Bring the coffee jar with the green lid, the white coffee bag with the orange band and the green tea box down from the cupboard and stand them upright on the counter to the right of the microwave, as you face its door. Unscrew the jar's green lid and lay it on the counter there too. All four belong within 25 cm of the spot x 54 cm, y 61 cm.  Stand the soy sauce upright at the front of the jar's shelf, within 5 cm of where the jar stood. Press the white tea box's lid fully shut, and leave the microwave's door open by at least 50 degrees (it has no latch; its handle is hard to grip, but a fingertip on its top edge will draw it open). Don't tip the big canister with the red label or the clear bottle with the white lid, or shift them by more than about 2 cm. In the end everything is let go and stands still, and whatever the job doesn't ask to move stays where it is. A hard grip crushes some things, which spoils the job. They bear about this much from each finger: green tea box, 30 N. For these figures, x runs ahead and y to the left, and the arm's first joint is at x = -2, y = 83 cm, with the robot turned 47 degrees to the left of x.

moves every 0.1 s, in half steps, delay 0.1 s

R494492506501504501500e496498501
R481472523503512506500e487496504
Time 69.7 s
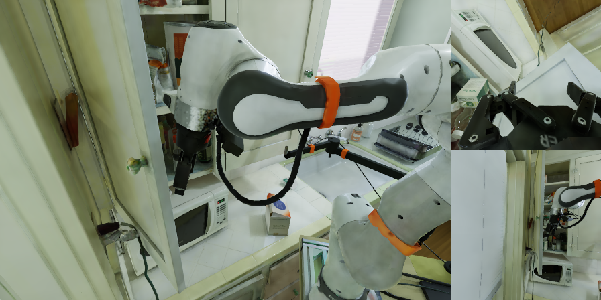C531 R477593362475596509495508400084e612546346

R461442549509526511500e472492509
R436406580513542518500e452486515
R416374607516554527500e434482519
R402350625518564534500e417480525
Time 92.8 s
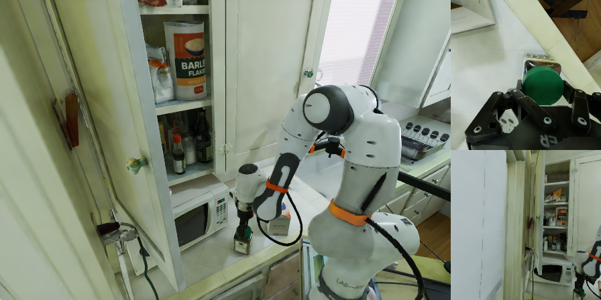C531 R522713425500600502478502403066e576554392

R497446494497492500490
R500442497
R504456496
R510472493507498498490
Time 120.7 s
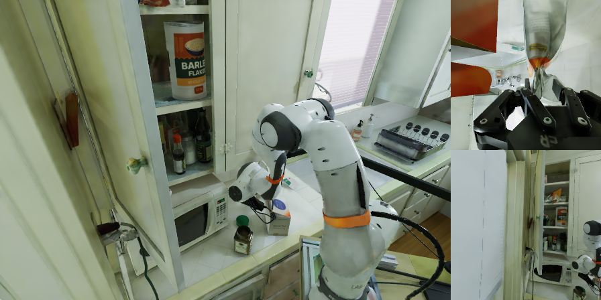C531 R554699502548541577415501553042e552569401

hold
hold
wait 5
R497488483
R491472466
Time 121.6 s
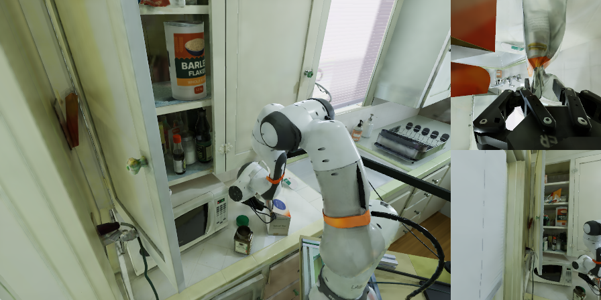C531 R554699502548541578415500553042e552569400

R486448434
R483424406497500500500
R498424381489500506460
R515432370480500509460
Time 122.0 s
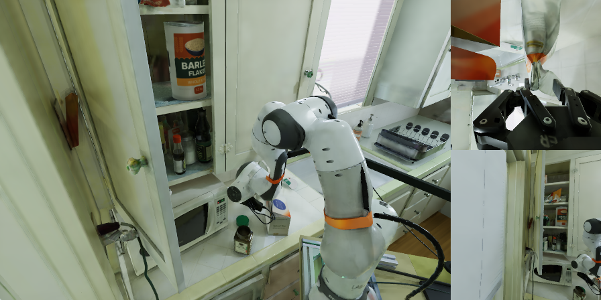C531 R551695497546542578414499551041e554565396

R543454352465500516460
R560472341452498523469
R567482345448498525478
R567482356452498523487
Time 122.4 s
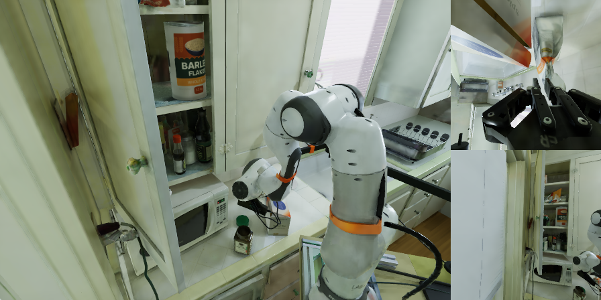C531 R553692479541557571414499551009e563554385

R553480385462498519495
R537482407472498515500
R520484439483498509500
R511488460490500504500
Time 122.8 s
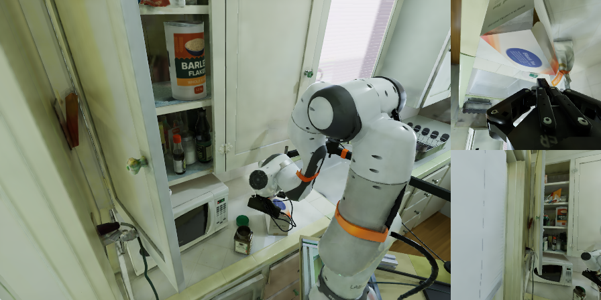C531 R561691464534572560413499550000e575547376

R505492474493500502500
R504494482493500502500
R503494486494500500500
R504494487
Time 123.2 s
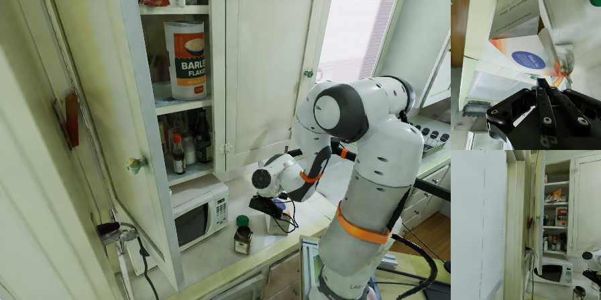C531 R561690462533574559413499550000e577546373

R505492489
R504494493
R504494496
hold
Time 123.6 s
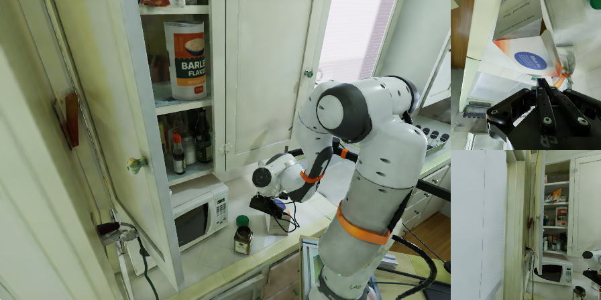C531 R562689461533575557413500550000e578545372

hold
hold
R497504500
R499504501
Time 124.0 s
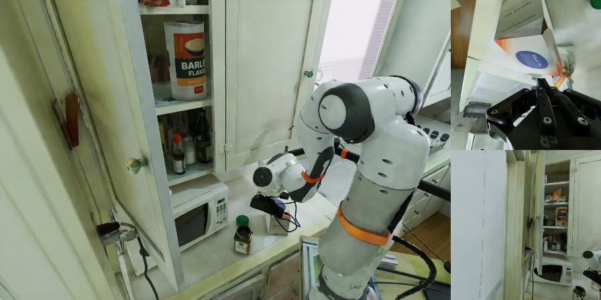C531 R562689460533575557413500550000e579545371

R499504501
R499504501
R499504501
R499504501
R499504501
R499504501
R499504501
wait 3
R497500503
R497498503
R499498504
R499498504
R499498504
hold
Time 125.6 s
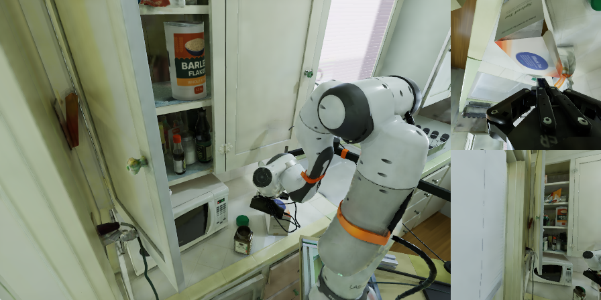C531 R562689460533575557413500549000e578545371

hold
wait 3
R497522503
R493544504
R489562506
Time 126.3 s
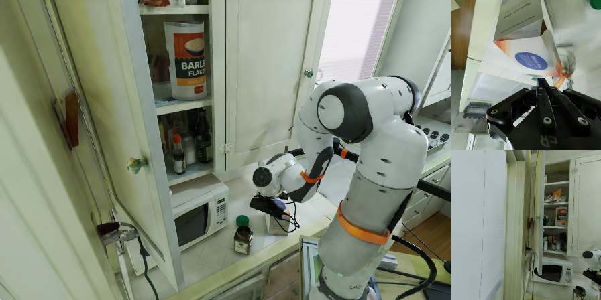C531 R562690460533575557414500550000e578546373

R486576509
R486570509
R486558509
R487544507
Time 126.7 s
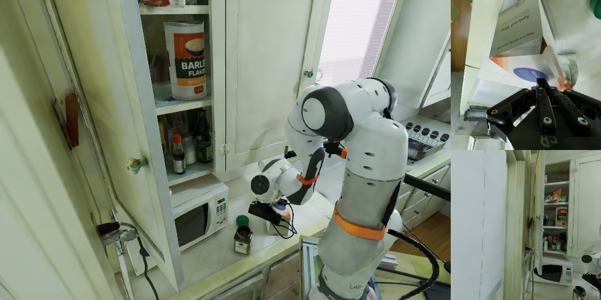C531 R561699460534575556414500551000e572549380

R490530507
R493522507
R496518507
R496518504
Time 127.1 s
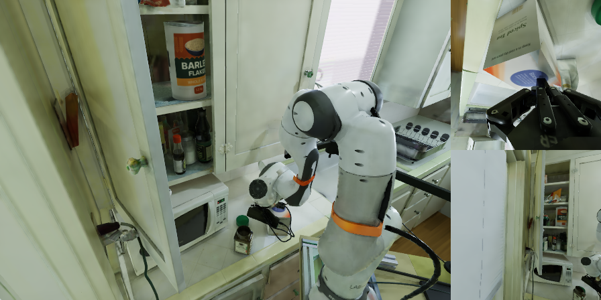C531 R560704461534575557414500551000e569552384

R496518501
R497518500
R497518500
R497518500
R497518500
R497518500
R499518499
R494496492
R490476485
R480438472
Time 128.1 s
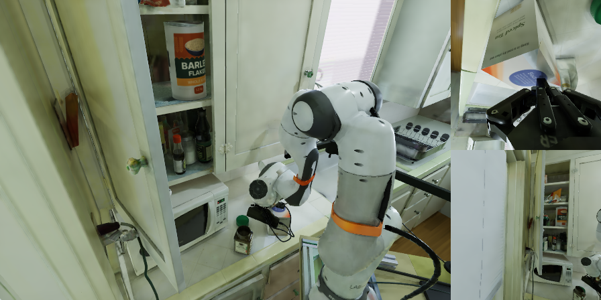C531 R560704461533575557414499551000e569551384

R470398459504496496500
R454374456517494488500
R444362451529492481500
R423360445546492472500
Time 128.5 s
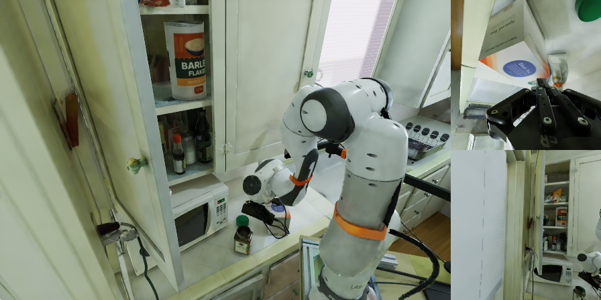C531 R553694460534572560414499551000e571548377

R407362444557492464500
R394362445564490462500
R387366450566488464500
R383368457559484471500
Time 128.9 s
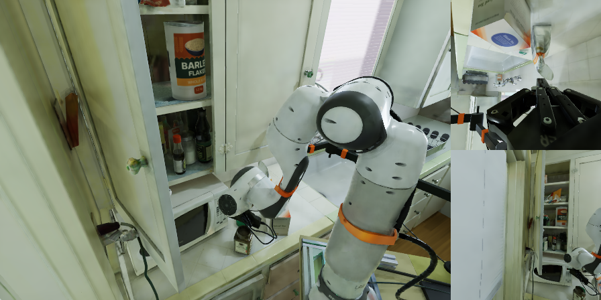C531 R537674452541546579411500546000e569546365

R382374464552482475500
R383376465535474484540
R385376464522466491540
R386368462501452496540
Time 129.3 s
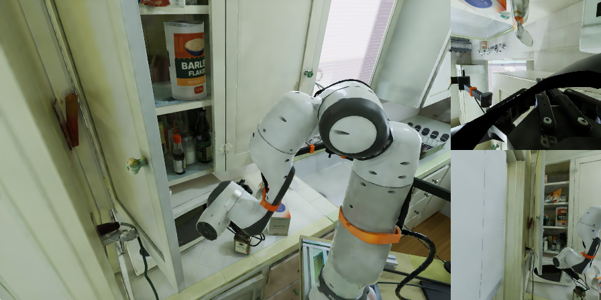C531 R517656445533520592406498534006e566546360

R389352462487442499540
R388344461476436499536
R393340458472434498527
R397348456472436495519
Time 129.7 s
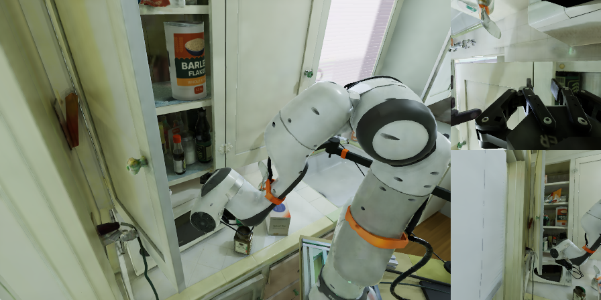C531 R496639440507528596400498508040e578543352

R395358456473438493511
R393374461473444491500
R390388464474450489500
R399408472477458489500
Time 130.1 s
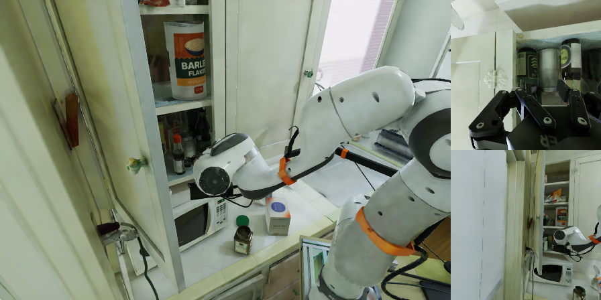C531 R478618434479541589402498478055e595543345

R411424477480464489500
R432448484486472489500
R446466490490478490500
R466484495494486492500
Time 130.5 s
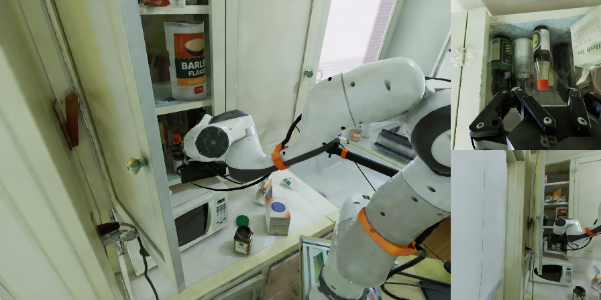C531 R466606431467550580407498462055e596543346

R479496499496492493500
R489502500497494494500
R492502500499494496500
R494500500499496496500
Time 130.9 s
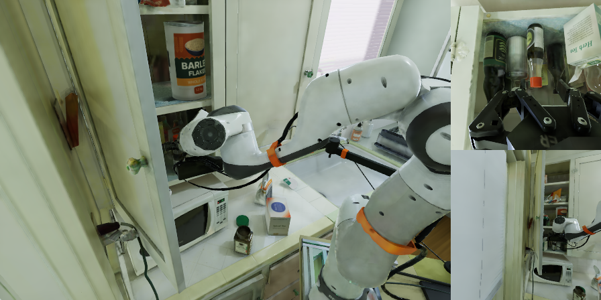C531 R463605430465552578409499460055e595543348

R496500501499496496500
hold
hold
hold
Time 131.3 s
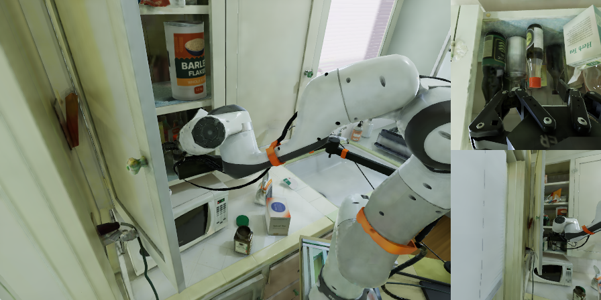C531 R463605430465553577409500458055e595543348

hold
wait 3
R493504518
R485508536
R473516563
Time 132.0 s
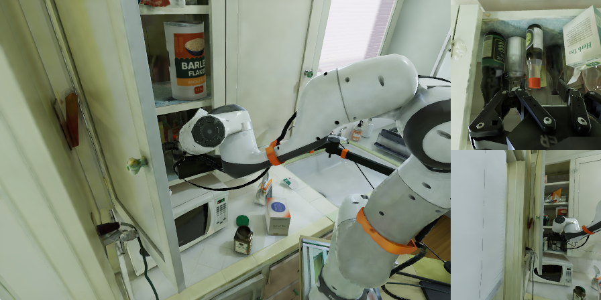C531 R462605431464553577409500458055e594543349

R462522583
R459522586
R459520580
R464514566
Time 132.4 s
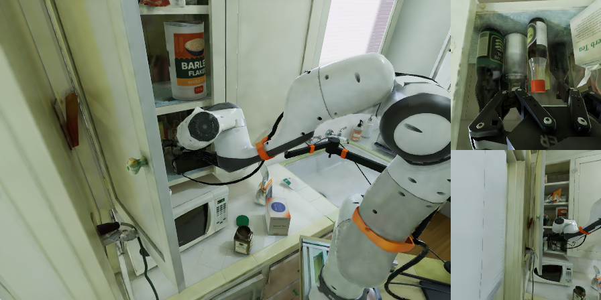C531 R459608441465555576409499458055e587542353

R471504553
R478498543
R482494538
R489494528
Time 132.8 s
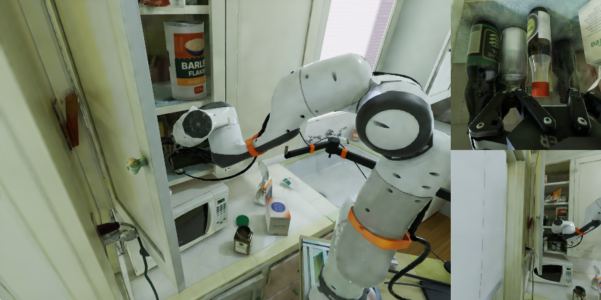C531 R454610448465555576409500458055e581543357

R495494520
R499496513
R500496508
R502496507
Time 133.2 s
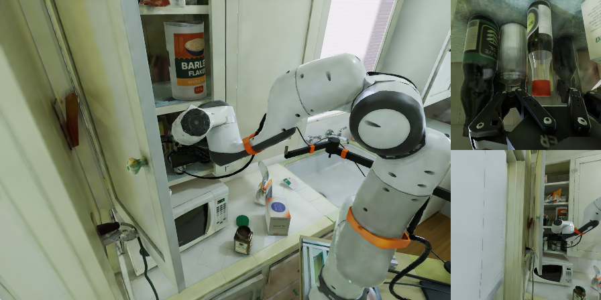C531 R453610450465555576409499459055e579543358

R502496507
R502496507504498501460
R500498503501500501460
R500500500500500503460
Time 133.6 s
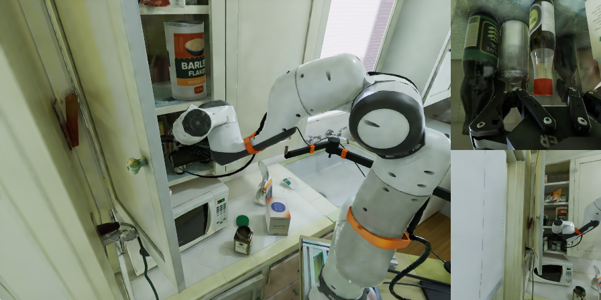C531 R454609451464553577410501457048e579543358

R497500497500502503460
R499500496500502503465
R500502497499502501470
R501502499500502500470
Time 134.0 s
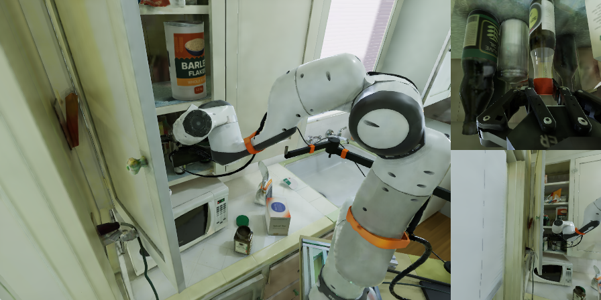C531 R453609451464553577410500457030e579543358

R501502499500502500470
hold
hold
hold
